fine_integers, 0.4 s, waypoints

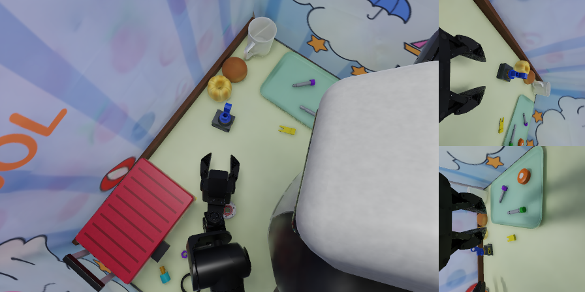R 95 -324 126, 71 2 -71, 0 100 2, 33. L 273 -28 79, 40 -71 -57, -87 -49 0, 60. Camera 200 85 871, 12 -17 -98, -82 -58 0
9472,-32448,12637,106,23588,260,3340,27267,-2770,7865,21053,-12267,10928,5953

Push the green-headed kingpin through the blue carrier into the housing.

6588,-35243,7096,-647,24631,352,3422,27274,-2766,7868,21062,-12252,10916,6022
